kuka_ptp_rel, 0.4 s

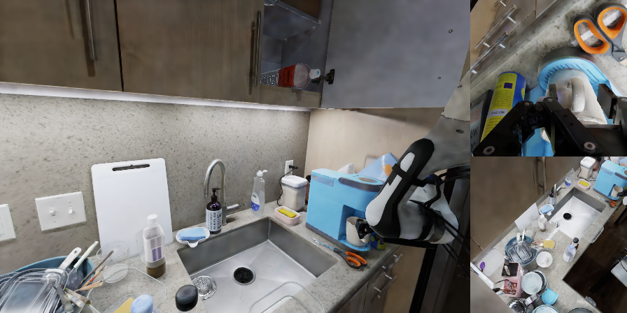R joints -24 31 0 -138 11 199 -1, 532 -277 107, 43 -27 -86, 54 84 0, 50. Camera 165 462 540, 89 -41 -21, -41 -91 3

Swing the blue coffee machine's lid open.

PTP_REL {A1 -14.66, A2 -12.80, A3 7.86, A4 -0.77, A5 -4.85, A6 -17.20, A7 -4.95}
GRIP(0.0)
